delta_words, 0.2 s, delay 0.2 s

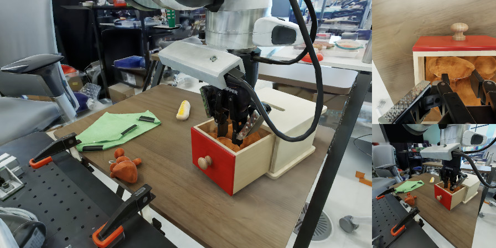R 69 241 342, -1 100 -1, -58 0 82, 34. Camera 325, -3 51 86, 100 5 0

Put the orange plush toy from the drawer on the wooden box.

R left 5 up 3 near 3 tipaway 0 close 34
